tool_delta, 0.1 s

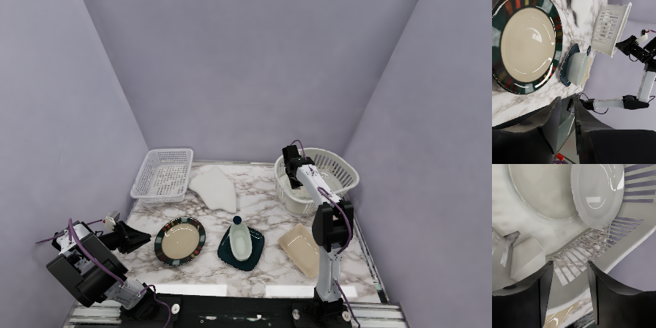R 288 724 589, 46 76 46, 86 -51 -3, 47. L -362 735 337, 64 46 61, 33 -89 32, 19. Camera 902, 1 71 71, 100 -2 0

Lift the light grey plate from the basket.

R519512536491503494501 L500500500500500500499
